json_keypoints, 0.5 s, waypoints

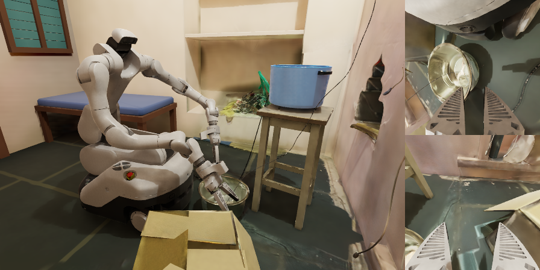R 640 -163 251, 68 -12 -72, -9 -99 9, 118. L 438 262 245, 25 -43 -87, -43 75 -50, 50. Camera 790 -981 899, -32 88 -34, 94 34 0
{"right": {"points": [558.8, -148.7, 337.9, 646.6, -94.9, 245.2, 634.4, -232.0, 257.1]}, "left": {"points": [407.7, 313.3, 348.6, 422.5, 288.0, 227.0, 453.0, 235.1, 262.1]}}

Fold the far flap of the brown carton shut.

{"right": {"points": [587.6, -159.3, 303.4, 682.4, -103.5, 218.5, 663.6, -242.1, 221.7]}, "left": {"points": [407.8, 313.2, 348.8, 422.5, 288.2, 227.0, 453.4, 234.7, 262.6]}}
